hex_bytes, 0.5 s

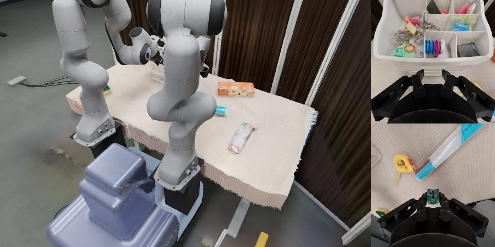R -11 740 1032, -28 96 -5, 51 10 -85, 31. L -149 727 1333, 30 82 49, 85 0 -52, 53. Camera 875, 0 68 73, 100 0 0

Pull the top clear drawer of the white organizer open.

7FE5896748407CD768FFD6E47FF73C8008008005D8
